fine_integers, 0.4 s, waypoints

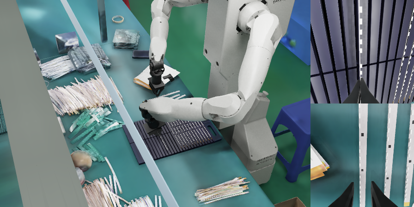R 387 -144 36, 0 1 -100, -1 100 1, 22. L 505 155 39, -32 1 -95, -95 5 32, 1. Camera 1083 1425 1556, -29 -67 -68, -92 40 0
38697,-14400,3642,189,-31368,-180,2214,50508,15459,3892,19912,-21013,-3287,65

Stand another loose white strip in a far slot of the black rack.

38801,-14374,2989,261,-31366,-141,2282,50563,15509,3951,19997,-20954,-3393,0
